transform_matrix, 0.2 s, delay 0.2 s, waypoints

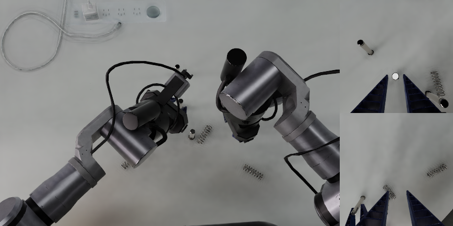R 399 -144 84, 2 -4 -100, -94 -35 -1, 37. L 479 -27 44, 47 -47 -75, -71 -71 0, 32. Camera 131 22 1125, 29 -2 -96, -7 -100 0
right matrix: 0.345 -0.938 0.020 0.399 -0.938 -0.346 -0.035 -0.144 0.040 -0.007 -0.999 0.084; gripper: 0.037
left matrix: 0.528 -0.707 0.471 0.479 -0.527 -0.707 -0.471 -0.027 0.666 0.000 -0.746 0.044; gripper: 0.032

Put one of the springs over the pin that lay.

right matrix: 0.349 -0.937 0.025 0.403 -0.936 -0.349 -0.031 -0.100 0.037 -0.013 -0.999 0.072
left matrix: 0.595 -0.657 0.464 0.459 -0.406 -0.743 -0.532 -0.008 0.694 0.128 -0.709 0.083
